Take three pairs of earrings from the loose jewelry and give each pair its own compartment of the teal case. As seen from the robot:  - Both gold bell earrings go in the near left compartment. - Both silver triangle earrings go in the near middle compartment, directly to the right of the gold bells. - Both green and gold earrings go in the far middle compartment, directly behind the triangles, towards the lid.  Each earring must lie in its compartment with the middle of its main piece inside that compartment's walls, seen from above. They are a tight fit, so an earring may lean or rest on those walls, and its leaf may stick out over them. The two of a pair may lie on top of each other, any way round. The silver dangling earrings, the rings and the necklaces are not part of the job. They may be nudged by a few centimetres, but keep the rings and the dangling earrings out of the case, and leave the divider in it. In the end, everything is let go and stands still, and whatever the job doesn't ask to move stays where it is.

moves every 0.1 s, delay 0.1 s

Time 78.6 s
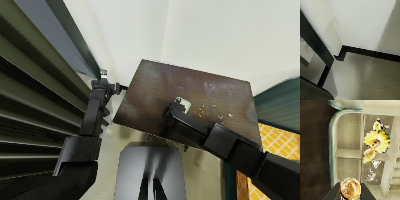C561 R531652296502600503589500455019e585597256 L436630348490555583599517501099e431606230

R498500497
R498500497
R497500497
R498500497
R497500497
R498499498
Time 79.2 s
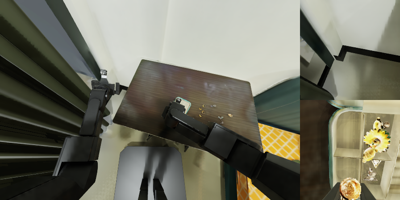C561 R531652295502600503589500455019e585597256 L436630348490555583599517501099e431606230

R498498500
R498498500501499501514
R498498500501499501507
hold
R499498501
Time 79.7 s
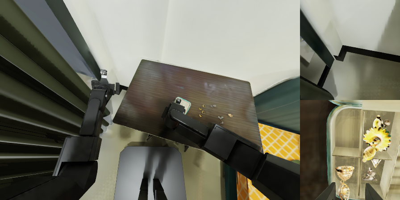C561 R531653295502600503590500456027e585598255 L436630348490555583599517501099e431606230

R499497502
R499498501
R499498501
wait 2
R501490500
R502480500
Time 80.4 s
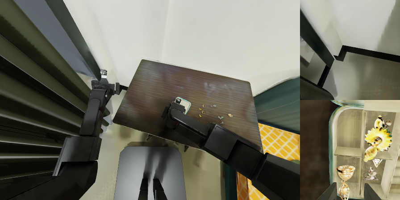C561 R531652294500600502589501455026e587596256 L436630348490555583599517501099e431606230

R522475507501498499509
R542473515503496499509
R562483515502497498506
R568491513501498499500e554475482
R570496512500499500500
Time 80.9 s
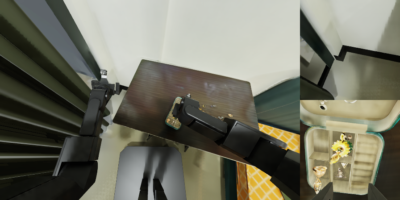C561 R549643298499600502592502461034e602588255 L436630348490555583599517501099e431606230

R573499507500499498500
R573500508499500498500
R572500508499500498500
R577502510499501497500
R580503508498501497500e533466485
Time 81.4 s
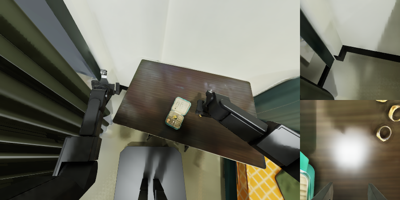C561 R579642303497600503595504468034e621576244 L436630348490555583599517501099e431606230

R580503507498501497500e529465489
R583501509498500496500
R582501510498501496500
R582502509498502496500
R581502511499502497500
